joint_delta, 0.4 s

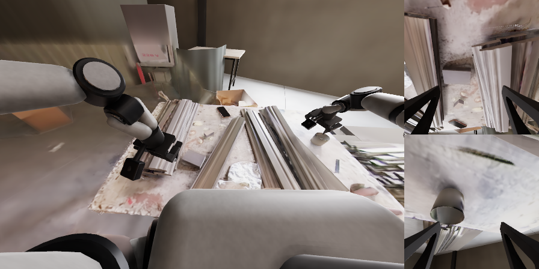R joints -54 56 -42 -49 -45 -32 -58, 531 -568 95, 14 -33 -94, 94 33 2, 85. L joints -94 87 -89 -134 -56 -60 -36, 286 192 183, 14 -5 -99, 35 94 1, 89. Torso joints 600. Base. Camera 64 61 510, 70 0 -72, 1 -100 0

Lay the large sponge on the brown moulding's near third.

R515510521558491469519501 L500500500500500500500501 B500500500
